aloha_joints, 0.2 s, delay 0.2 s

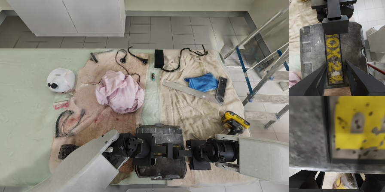R joints -65 -48 109 114 -35 -54 20, 375 -86 30, 0 15 -99, 100 -2 -1, 59. L joints 16 48 -46 -118 -10 39 63, 386 71 99, 0 -48 -88, -100 8 -5, 46. Camera 328 111 678, 46 -1 -89, 0 -100 1
[0.279, 0.837, -0.808, -2.064, -0.171, 0.676, 1.095, 0.51, -1.143, -0.834, 1.895, 1.985, -0.619, -0.949, 0.351, 0.66]

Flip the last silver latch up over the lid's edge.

[0.267, 0.847, -0.830, -2.035, -0.204, 0.692, 1.079, 0.51, -1.146, -0.836, 1.902, 1.991, -0.625, -0.948, 0.347, 0.68]
